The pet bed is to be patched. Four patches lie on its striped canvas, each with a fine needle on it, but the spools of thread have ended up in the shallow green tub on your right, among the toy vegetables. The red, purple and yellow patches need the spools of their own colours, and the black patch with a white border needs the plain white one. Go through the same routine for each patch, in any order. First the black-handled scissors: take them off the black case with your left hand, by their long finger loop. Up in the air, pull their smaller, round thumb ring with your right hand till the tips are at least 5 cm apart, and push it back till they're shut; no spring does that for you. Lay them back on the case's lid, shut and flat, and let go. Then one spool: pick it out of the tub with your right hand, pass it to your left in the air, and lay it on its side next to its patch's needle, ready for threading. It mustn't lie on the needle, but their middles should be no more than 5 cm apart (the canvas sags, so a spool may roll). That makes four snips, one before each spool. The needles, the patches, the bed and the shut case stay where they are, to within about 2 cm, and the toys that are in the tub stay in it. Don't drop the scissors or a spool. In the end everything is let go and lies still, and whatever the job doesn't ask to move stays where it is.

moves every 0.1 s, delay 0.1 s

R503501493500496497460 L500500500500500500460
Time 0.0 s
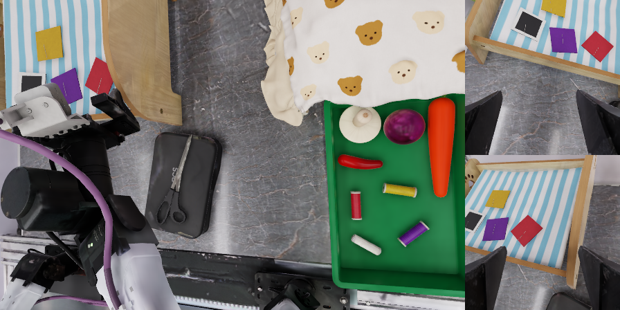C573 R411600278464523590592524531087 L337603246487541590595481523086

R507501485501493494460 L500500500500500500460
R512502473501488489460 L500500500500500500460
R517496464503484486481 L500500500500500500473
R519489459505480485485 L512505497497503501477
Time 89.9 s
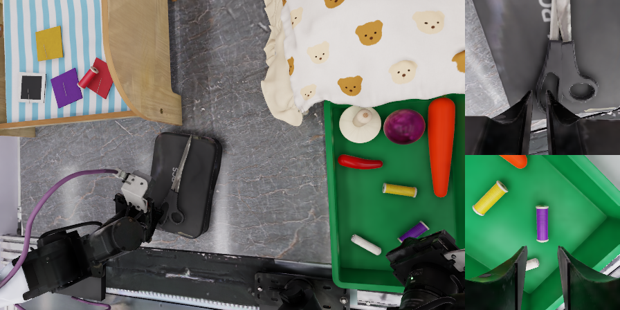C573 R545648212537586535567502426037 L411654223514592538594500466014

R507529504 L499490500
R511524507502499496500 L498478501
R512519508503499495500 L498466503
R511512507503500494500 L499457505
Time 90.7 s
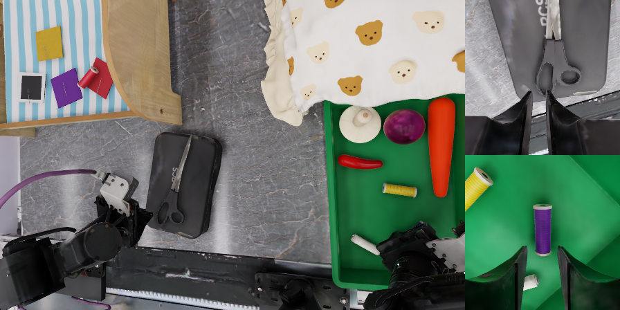C573 R544662211535587534567502426037 L412641224515591539594498467014

R506503504501499497500 L493483501498501503500
R504502503501500497500 L495484501
R504502503501500497500 L496485501
R504501503501499497500 L496486501
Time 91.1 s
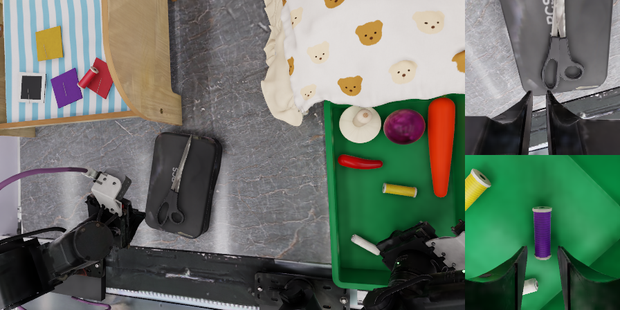C573 R544664211535587534567502426037 L410637224513591539595500467014

R504501504502499497500 L497485501
R504500504502499497500 L498485501
R504500504 L499487501
R505499504 L499490500
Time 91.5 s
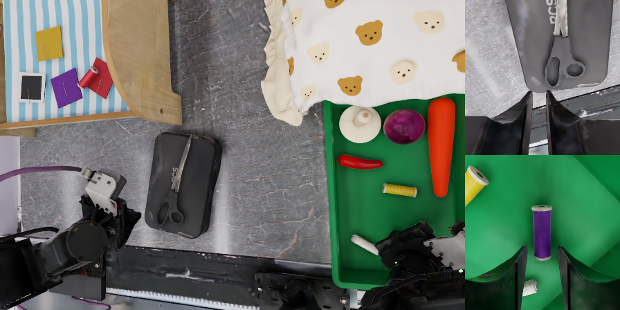C573 R544665211536587534567502425037 L410634225512591538595501467014

R505498504 L499493500
R505498504 L500494500
R505498504 L501494500
R504498503 L501494500
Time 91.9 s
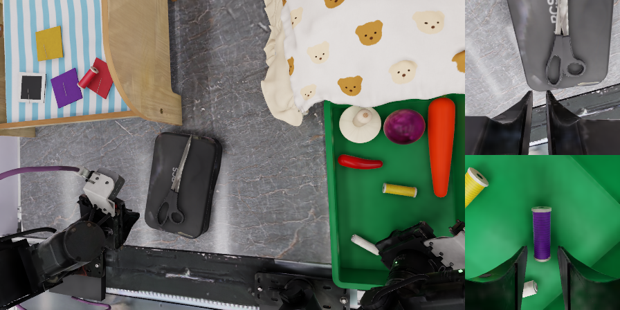C573 R544665211536586535567502425037 L409634225512592538594501467014

R503499503 L501495500
R501500502 L500497500
hold
hold
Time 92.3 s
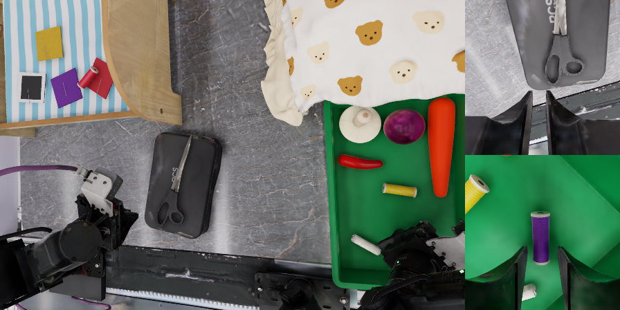C573 R545664212538585536567501425037 L409632225513592538594500466014

hold
hold
R499501499499500501471 L501500500500500500522
R499500499499500501471 L501500501500500500522
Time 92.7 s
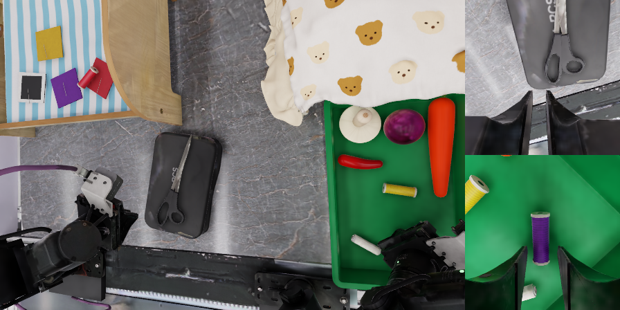C573 R545664212538585536567501425033 L409632225513592537594500466016

R500500500500500501479 L501500500500500500517
R500500500500500501490
R500500500500500501490
R499500500500500500490
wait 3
R500494500 L501499501502504500500
R500488500 L501497502504508500500
R499473500500499500490 L503493504508514500500
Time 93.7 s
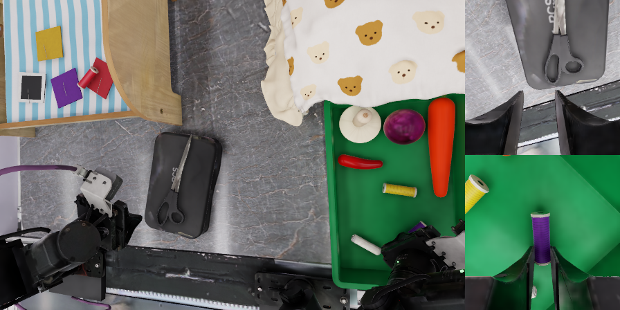C573 R545664212538585535567501425019 L409632225513592537594501465036

R499459500 L504490506511519500500
R502461502 L504493505509516500500
R498458504501496498490 L502496505509516501500
R490461502499493500490 L502499504510516502500
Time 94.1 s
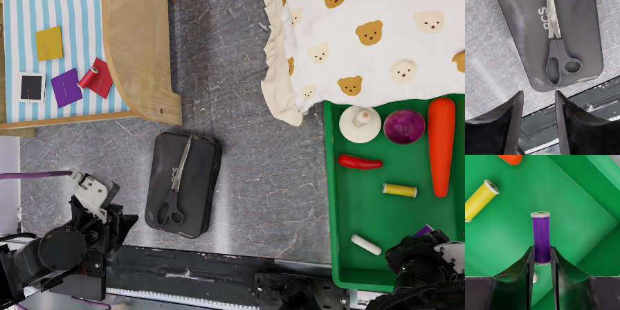C573 R546656212539585536567501426019 L410628226520589541588501453036

R487456502499491501490 L502500504510517502500
R481452507500487500490 L504497505511518501500
R473454508500483501490 L505494507512519500500
R469464508499483503490 L505496506512518500500
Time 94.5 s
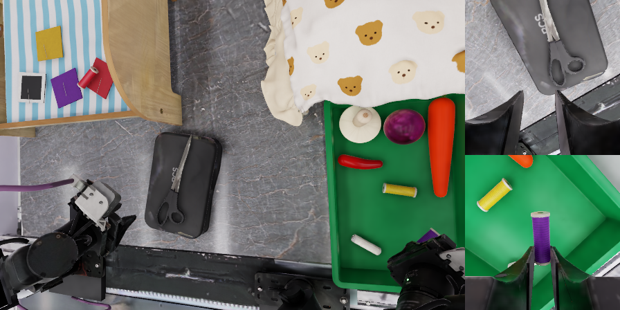C573 R544644213537585537572500430019 L411626227526586544580506440036

R461472507499481507490 L506496506512519501500
R456478508498480509490 L507495505512521500500
R459483507499482509490 L508496505511518500500
R456484508499481510490 L508496504511519500500
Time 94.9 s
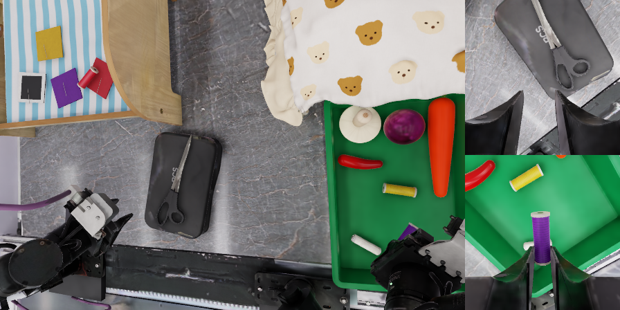C573 R534637216525588541582503444019 L411624229534582547569513429036

R455484507500482511490 L509495504511520500500
R459485507500483510490 L509497503509519500500
R456485509500482511490 L509496503510520499500
R454485508500482512490 L509495504510521499500
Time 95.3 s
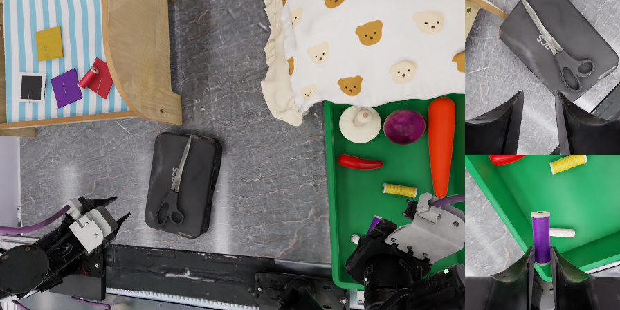C573 R523634218509591541590510458019 L412621230541578548556520419036

R458486508500484511490 L509497503509519499500
R456486508500484512490 L509495505510519499500
R454486508499484513490 L509495505511520498500
R458486507499486513490 L508497504509518499500
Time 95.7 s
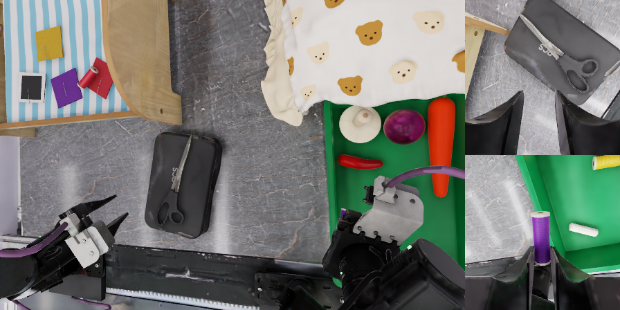C573 R511632221494592540595518475019 L413619231549574546541527413036

R456485508499486514490 L509495504510519498500
R454484507499486515490 L510493505510521498500
R458485507499488513490 L510495504509519498500
R454484507499486514490 L509495504510520498500
